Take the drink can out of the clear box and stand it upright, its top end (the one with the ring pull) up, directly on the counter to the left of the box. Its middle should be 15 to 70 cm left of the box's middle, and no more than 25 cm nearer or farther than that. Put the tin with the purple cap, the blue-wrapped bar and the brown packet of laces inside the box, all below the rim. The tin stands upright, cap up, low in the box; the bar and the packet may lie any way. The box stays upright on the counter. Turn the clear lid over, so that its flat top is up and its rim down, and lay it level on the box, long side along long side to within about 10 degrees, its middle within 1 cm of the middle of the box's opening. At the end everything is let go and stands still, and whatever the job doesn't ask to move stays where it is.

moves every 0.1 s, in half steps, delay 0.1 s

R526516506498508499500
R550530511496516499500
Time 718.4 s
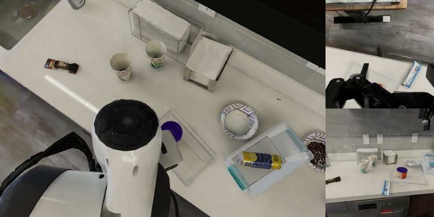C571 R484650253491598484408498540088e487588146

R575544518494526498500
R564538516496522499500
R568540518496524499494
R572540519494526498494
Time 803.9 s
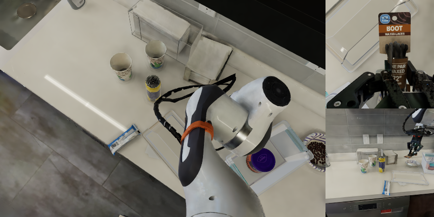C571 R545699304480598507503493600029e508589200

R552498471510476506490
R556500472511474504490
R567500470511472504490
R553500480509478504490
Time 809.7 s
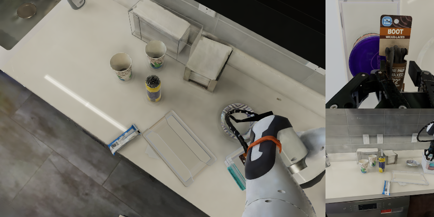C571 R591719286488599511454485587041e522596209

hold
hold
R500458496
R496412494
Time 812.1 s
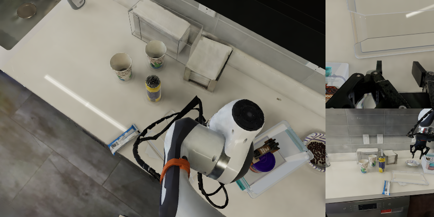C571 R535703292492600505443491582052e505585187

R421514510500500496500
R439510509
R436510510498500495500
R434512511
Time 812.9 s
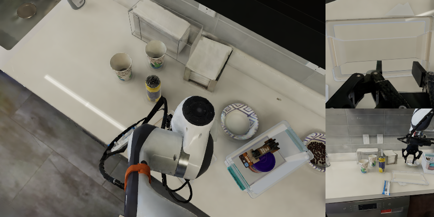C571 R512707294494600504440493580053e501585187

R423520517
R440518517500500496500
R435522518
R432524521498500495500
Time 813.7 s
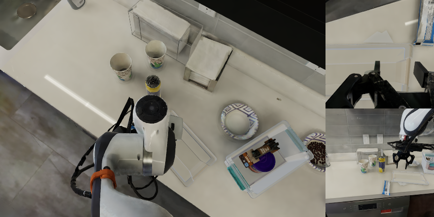C571 R490711295497600502437496578057e498585191

R419522533497500497500
R434518532
R431520534497500497500
R429522535
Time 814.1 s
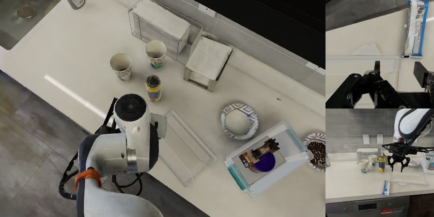C571 R479713296498600501436497576057e496586194

R422524534498500495500
R432522532
R445530530497502497505
R461536530499502497505
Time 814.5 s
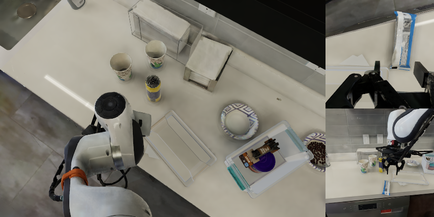C571 R469715297499600501434499575058e494587198

R472540528
R477540527
R478534524
R480528524
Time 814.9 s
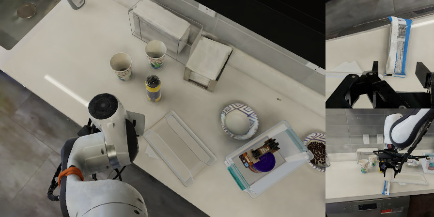C571 R466720298499600501434499575062e493589201

R481524523
R481522523
R481524523
R482522523
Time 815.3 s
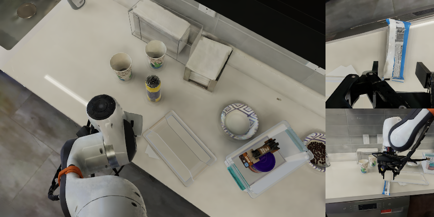C571 R465723298500600501434499575062e492590204

R485518522
R489514522
R492510521
R493508519
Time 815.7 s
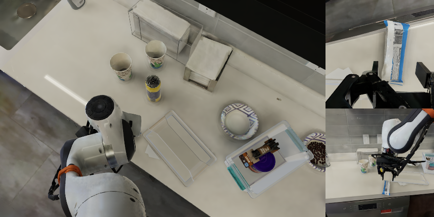C571 R464724299500600501434499575062e491591205

R494506517
R496506511
R498504506
hold
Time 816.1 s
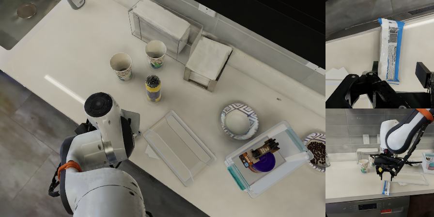C571 R463725301500600501435499576062e491592207

R501498496
R502496494
R502496494
R504496495
R504496495
R504496495
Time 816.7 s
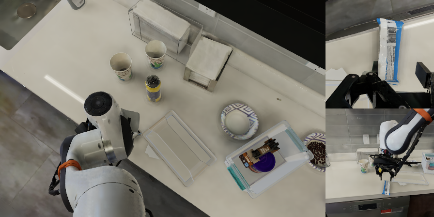C571 R462725301500600501435499576062e491592208

R503494497
R503494497
R503494499
R503496499
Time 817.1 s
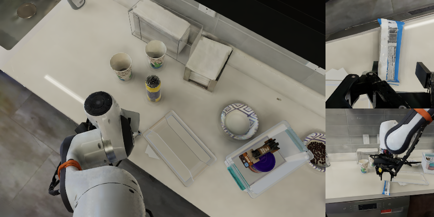C571 R463725301500600500435500576062e491592208

hold
hold
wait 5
R504526495
R505544493498498499500
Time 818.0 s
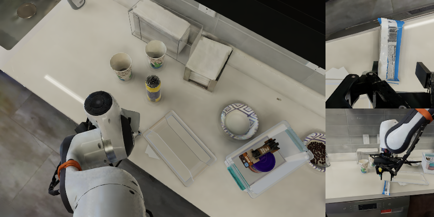C571 R463725301500600500435500576062e491592208

R507554494
R501560503
R499558508
R498552512
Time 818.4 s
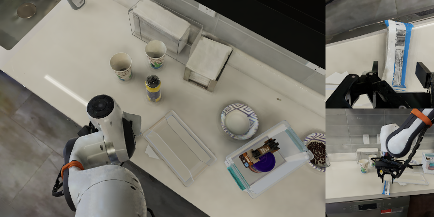C571 R464731299501600498434502575062e491593210

R498544512
R498538512
R499534513
R499526513
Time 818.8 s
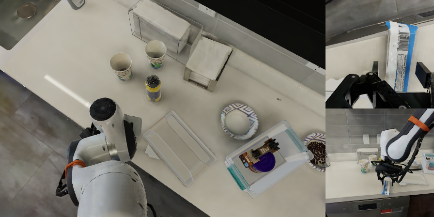C571 R464735299501600498434502575062e491595213

R499526513
R499528513
R499528513
R499524513
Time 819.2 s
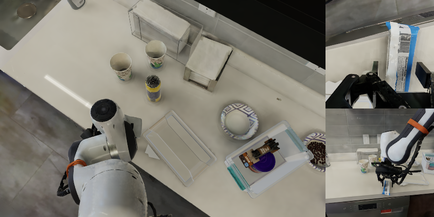C571 R464737299501600498434502575062e491596215

R499520513
R501514513
R501512513
R500512511504502501460
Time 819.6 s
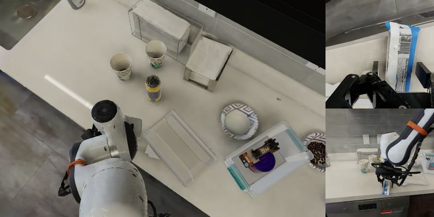C571 R464739299500600499434501575062e490596216

R499508508502502501460
R499506504500502500460
R497500503500500500460
R497498501500500500461
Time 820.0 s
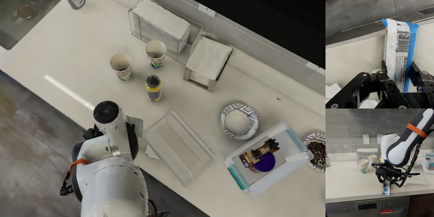C571 R464740300500600500435500576036e490597216

R497500501500500500464
R497500501500500500464
R497500501500500500464
hold
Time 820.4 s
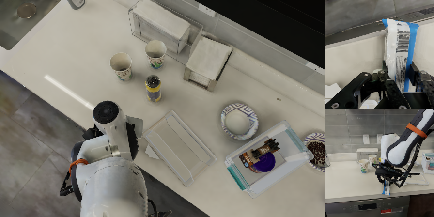C571 R464740300500600500435500576035e490597216

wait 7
R510468497
R521438495
R547428488496502499490
R571424478494502498490
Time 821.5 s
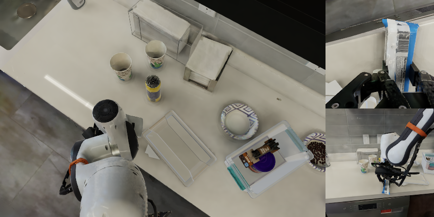C571 R465737301501600501435500576035e491596215

R589430470494500498490
R570450469
R571460461494498500490
R573462455494498500490
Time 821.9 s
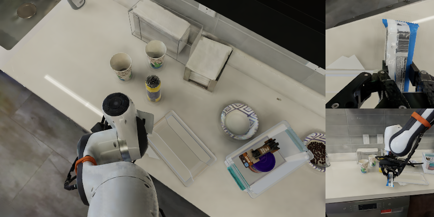C571 R476729301503600499437502578035e494592209

R583460453494498500490
R567464459
R570462458496498500490
R572460457493498502490
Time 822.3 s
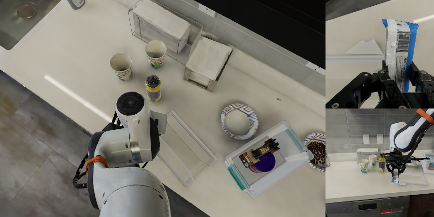C571 R487726299504600498438504579035e496590206

R582458454493498502490
R565464459495498502490
R568462458496498500490
R569462456494498500490
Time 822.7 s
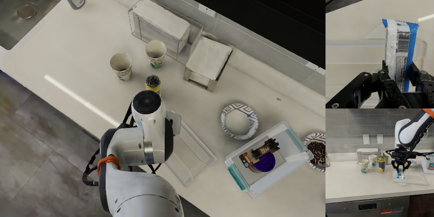C571 R498722297505600496440506579035e498589202

R579458456494498500490
R565464461
R569462460496498500490
R572462457494498498490
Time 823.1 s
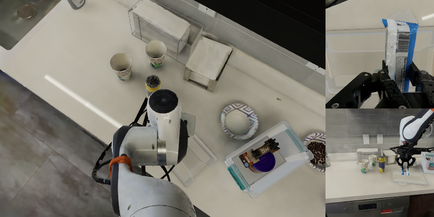C571 R509718295505600494441508580035e500588199

R583460457494496498490
R566466461494496498490
R570464463494496498490
R573462462494496498490
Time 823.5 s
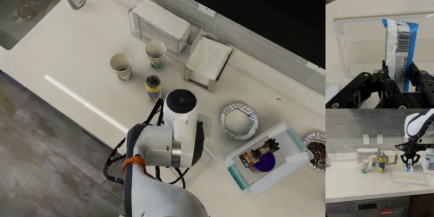C571 R519714291506600492443510581035e502587196

R583458463494496498490
R565464469496496499490
R570462469494496498490
R574460469494496498490
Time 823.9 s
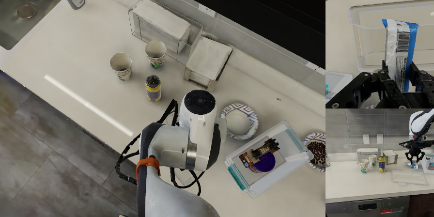C571 R530711289507599491444511582035e504586193

R585458469493496497490
R568464473494496498490
R571466472494496498490
R574466471494496500490
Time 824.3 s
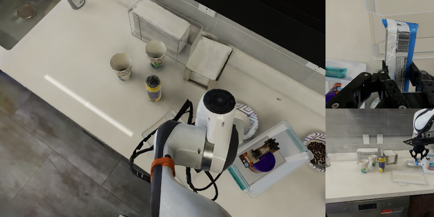C571 R541707286508599489445514582036e505586192

R585464469494496500490
R568470473494496500490
R570474474494496498490
R575476473493496497490
